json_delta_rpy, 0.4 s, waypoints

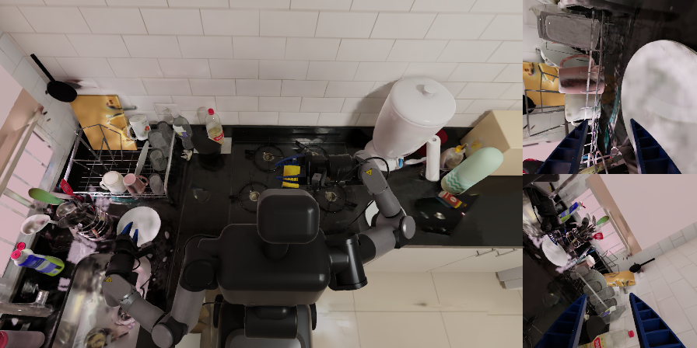R 278 -28 422, -2 99 -11, 52 10 85, 46. L 187 574 78, 93 7 -35, -34 -15 -93, 45. Camera -197 49 1271, 48 -2 -88, 0 -100 2

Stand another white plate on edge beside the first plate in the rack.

{"right": {"position": {"x": 0.3, "y": -0.1, "z": -0.2}, "rotation": {"roll": -0.1, "pitch": 0.0, "yaw": -0.1}}, "left": {"position": {"x": -81.1, "y": -13.9, "z": -37.0}, "rotation": {"roll": 6.1, "pitch": 8.1, "yaw": 3.0}, "grip": 0.45}}
